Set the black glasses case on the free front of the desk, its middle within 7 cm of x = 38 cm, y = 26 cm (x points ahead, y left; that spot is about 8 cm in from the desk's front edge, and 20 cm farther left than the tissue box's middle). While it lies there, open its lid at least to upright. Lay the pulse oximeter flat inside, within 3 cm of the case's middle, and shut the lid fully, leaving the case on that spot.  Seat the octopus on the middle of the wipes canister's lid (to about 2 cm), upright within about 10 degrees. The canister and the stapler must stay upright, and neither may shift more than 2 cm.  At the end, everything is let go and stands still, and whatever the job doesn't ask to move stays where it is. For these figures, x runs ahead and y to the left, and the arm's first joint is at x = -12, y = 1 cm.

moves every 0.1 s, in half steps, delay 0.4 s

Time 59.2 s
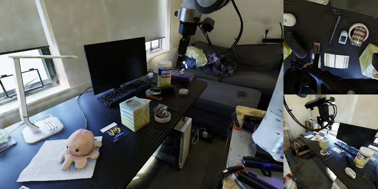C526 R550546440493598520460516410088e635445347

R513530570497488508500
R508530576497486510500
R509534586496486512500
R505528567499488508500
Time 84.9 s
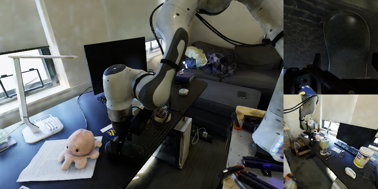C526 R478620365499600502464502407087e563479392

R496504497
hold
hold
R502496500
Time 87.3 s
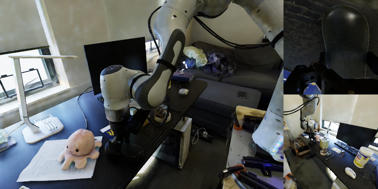C526 R476621365501600500465500406069e562481393

hold
hold
hold
hold
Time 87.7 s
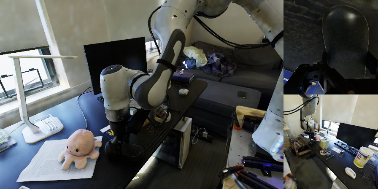C526 R476621365501600500466500406065e562480392

R498496500510498497490
R496488499521496493490
R496484499536498489490
R488480498548498486490
R482476498554500487490
R476476497558500488490
R474478500558502488490
R471482502558502490490
R469486502554502491490
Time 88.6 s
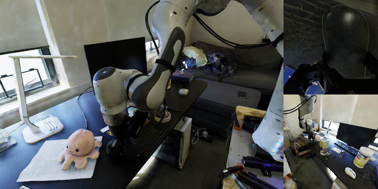C526 R479619364508599513469515406065e560479386

R468496500550502491490
R468506498543502492490
R468512498537502493490
R470518500529500496490
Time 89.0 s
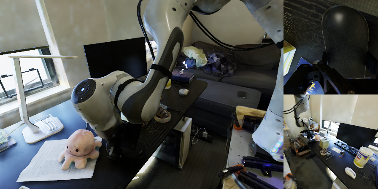C526 R479614363517590540472543414065e554479372

R471520502522500499490
R473520504516502502490
R475518507512502504490
R477518507510502503490
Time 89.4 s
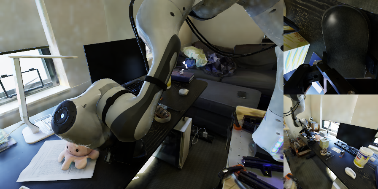C526 R479611362522579557476561424065e550483363

R479518505507500505490
R481518504507500505490
R486518500506500503490
R490514499
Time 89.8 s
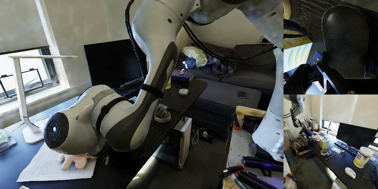C526 R478612362524576561477565428065e548487360

R494508499
R496502501
hold
R500496502
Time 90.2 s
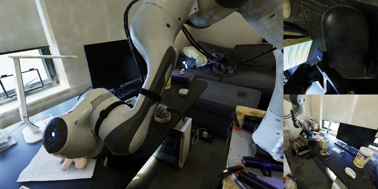C526 R476613363523574563476567430065e547489359

R502496500
R504498501
R504498501
R504498501
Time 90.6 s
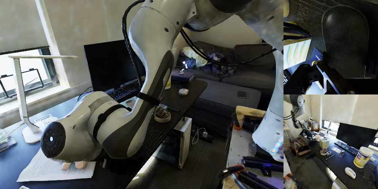C526 R475614363523574563475567430065e546490358

R504498501
R504498501
R504498501
R504498501
R504498501
R504498501
R504498501
R504498501
R504498501
R504498501
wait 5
R497500495
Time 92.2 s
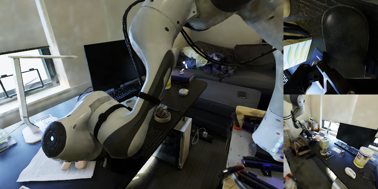C526 R475614363523574564476568430065e546490359

R497500495
R497500495498500502523
R497500495498500502523
R498502498498500502523
R498502498498500500515
R500504500500500500506
